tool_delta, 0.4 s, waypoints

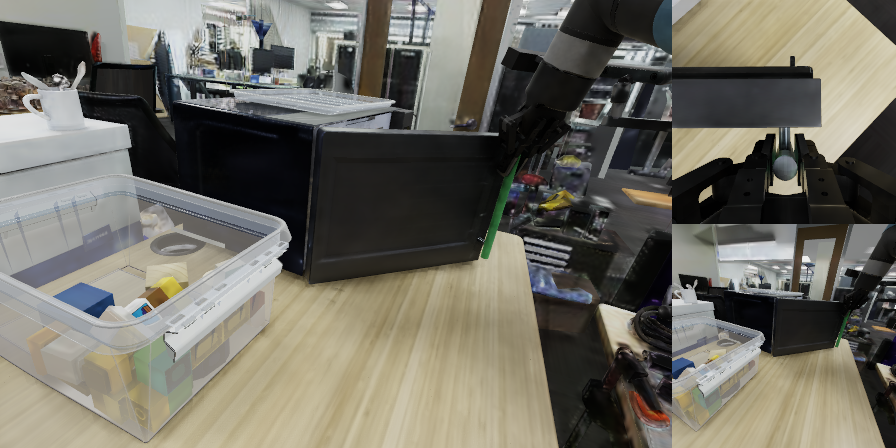R 307 120 580, -10 96 27, 93 0 36, 14. Camera 332, 4 41 91, 99 -10 0

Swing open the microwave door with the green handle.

R494499495499501502486
